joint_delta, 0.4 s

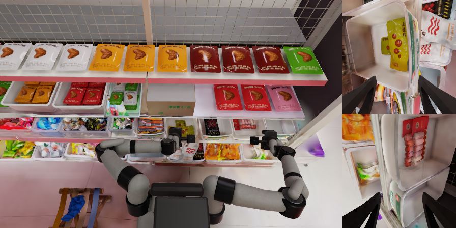R joints -67 100 -77 -94 -1 -16 -23, 383 -508 414, 62 0 -79, 79 0 62, 59. L joints -62 39 -70 -143 14 80 -14, 382 -13 415, 56 -22 -80, -82 0 -58, 60. Camera -156 21 1486, 54 1 -84, 3 -100 1

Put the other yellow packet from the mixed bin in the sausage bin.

R500500500500500500500501 L497502498503501501498501
